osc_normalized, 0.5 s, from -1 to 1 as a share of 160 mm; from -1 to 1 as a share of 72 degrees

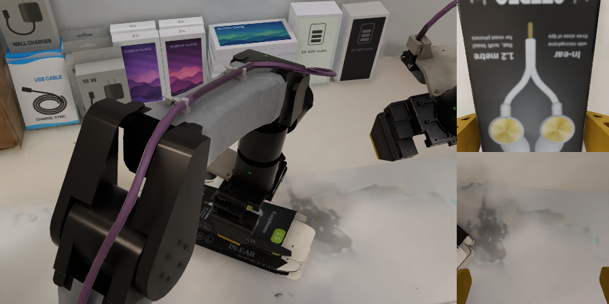R 271 -274 216, 48 -1 -88, 1 -100 2, 93. L 307 -49 78, 0 12 -99, 77 -63 -8, 71. Camera -77 76 620, 68 -18 -71, -25 -97 0

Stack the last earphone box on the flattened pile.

[0.000, 0.000, 0.000, 0.000, 0.000, 0.000, -1.00, -0.010, -0.001, -0.077, 0.000, 0.000, 0.000, -0.51]
